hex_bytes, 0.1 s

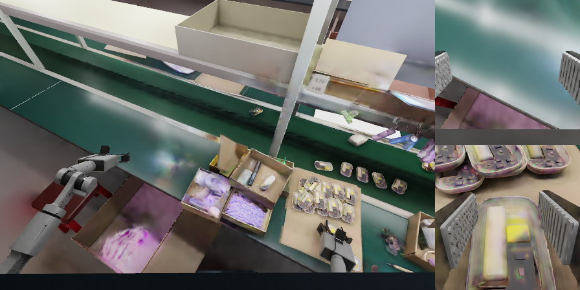R 464 855 277, 43 58 69, 85 -1 -52, 48. L -434 721 545, 0 67 74, 100 3 -2, 81. Base. Camera 882, 0 77 64, 100 0 0

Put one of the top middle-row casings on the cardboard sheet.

7F280F80D7FB8027F63D4800800800800800800000800800800
